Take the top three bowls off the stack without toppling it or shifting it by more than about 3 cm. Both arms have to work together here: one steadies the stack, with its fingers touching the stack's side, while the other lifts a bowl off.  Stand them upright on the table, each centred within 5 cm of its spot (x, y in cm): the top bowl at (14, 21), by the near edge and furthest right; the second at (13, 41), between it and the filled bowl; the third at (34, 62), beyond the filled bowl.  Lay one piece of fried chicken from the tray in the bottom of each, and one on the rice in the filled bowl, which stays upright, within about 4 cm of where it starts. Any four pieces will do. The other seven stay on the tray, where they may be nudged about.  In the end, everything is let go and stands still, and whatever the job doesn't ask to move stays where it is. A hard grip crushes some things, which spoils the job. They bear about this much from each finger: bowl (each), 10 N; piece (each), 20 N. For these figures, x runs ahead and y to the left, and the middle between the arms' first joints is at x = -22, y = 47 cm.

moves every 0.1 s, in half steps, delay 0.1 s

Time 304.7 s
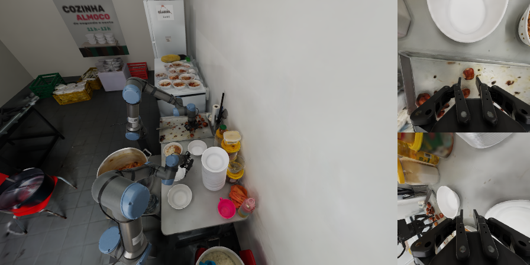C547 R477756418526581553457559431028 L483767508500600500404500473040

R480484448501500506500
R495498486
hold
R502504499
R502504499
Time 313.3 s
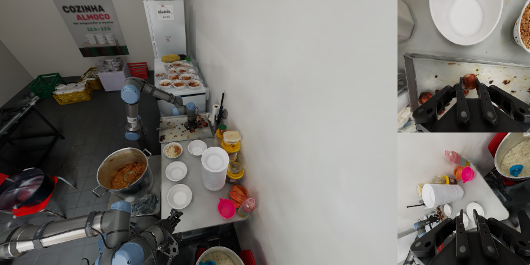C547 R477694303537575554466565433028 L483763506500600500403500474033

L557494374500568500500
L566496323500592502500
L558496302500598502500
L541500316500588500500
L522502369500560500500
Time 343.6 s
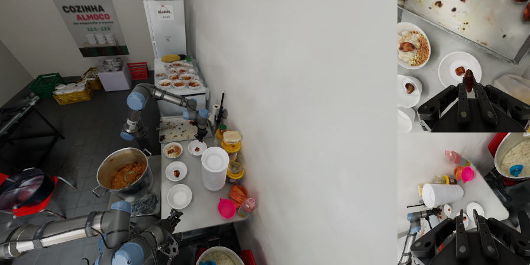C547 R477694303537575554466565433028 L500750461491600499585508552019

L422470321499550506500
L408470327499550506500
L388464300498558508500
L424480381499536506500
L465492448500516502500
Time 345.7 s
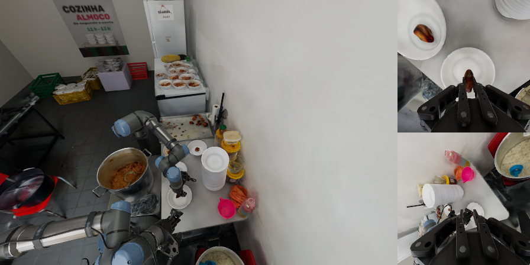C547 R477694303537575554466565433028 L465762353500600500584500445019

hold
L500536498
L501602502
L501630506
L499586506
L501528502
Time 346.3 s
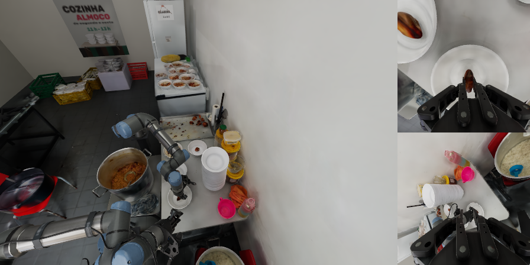C547 R477694303537575554466565433028 L465777354500600500584500445019

L500504502
L500504502
hold
hold
hold
L502502500500500502516
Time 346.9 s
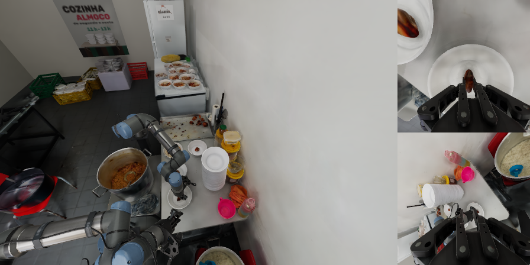C547 R477694303537575554466565433028 L465779354500600500584500445019

L500502500500500502516
L500500500500500500516
hold
hold
hold
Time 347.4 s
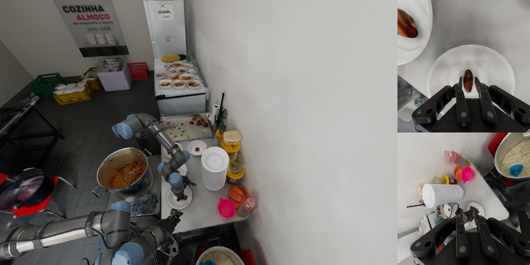C547 R477694303537575554466565433028 L465779354500600501584500445035

hold
L503456497
L505364495
L503280497
L497294503
L497390505
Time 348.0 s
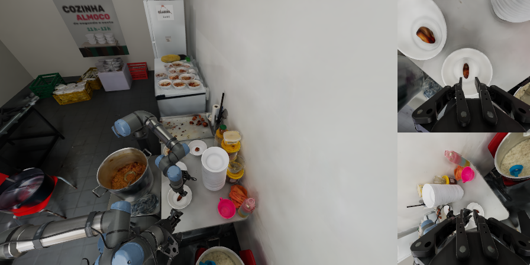C547 R477694303537575554466565433028 L465748353500600500584500445035

L497472503
hold
hold
hold
hold
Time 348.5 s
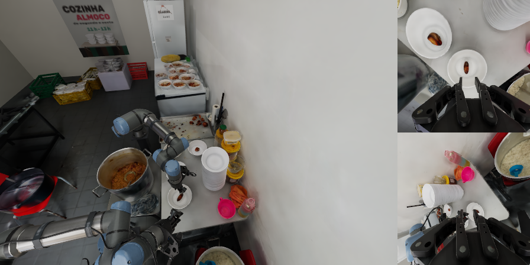C547 R477694303537575554466565433028 L465745354500600500584500445035

hold
hold
hold
hold
hold
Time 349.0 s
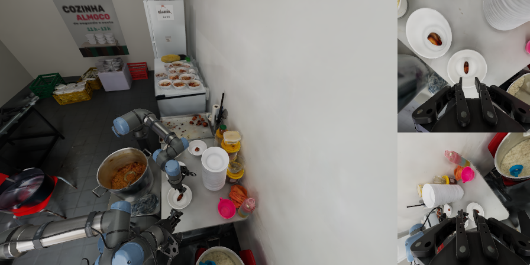C547 R477694303537575554466565433028 L465745354500600500584500445035

hold
hold
hold
hold
hold
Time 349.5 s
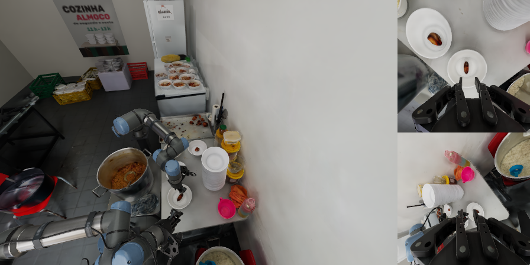C547 R477694303537575554466565433028 L465745354500600500584500445035

done
